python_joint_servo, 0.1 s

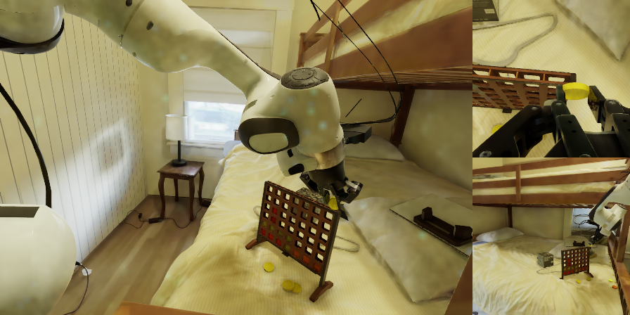R joints 60 31 -82 -128 77 155 118, 596 -243 380, 55 -19 -81, -25 -97 5, 30. Camera 30 -280 641, 83 47 -30, 51 -86 5
arm.servo_j([1.046, 0.535, -1.430, -2.243, 1.350, 2.702, 2.056])
arm.gripper.move(0.030)

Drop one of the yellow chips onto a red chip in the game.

arm.servo_j([0.989, 0.536, -1.352, -2.198, 1.443, 2.729, 2.049])
arm.gripper.move(0.000)
